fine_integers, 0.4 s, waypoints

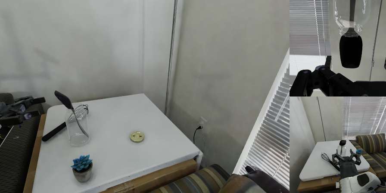R 555 213 186, 77 -63 10, 63 78 2, 88. Camera 329 -352 486, 77 46 -44, 54 -84 5
55493,21334,18555,5168,14002,-5339,8769

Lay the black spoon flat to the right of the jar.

61724,15942,18977,5110,14239,-5076,8742
